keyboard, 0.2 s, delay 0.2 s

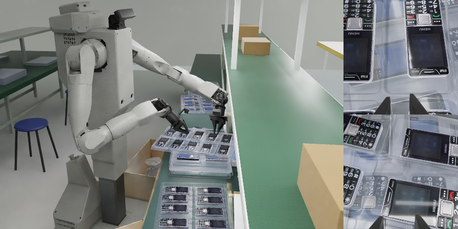R 84 743 1761, 72 69 -9, -9 -4 -100, 25. L 249 750 1766, -20 75 -63, -95 0 31, 16. Camera 920, 0 34 94, 100 0 0

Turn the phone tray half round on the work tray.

R> f4 w13 e1 L> f7 s11
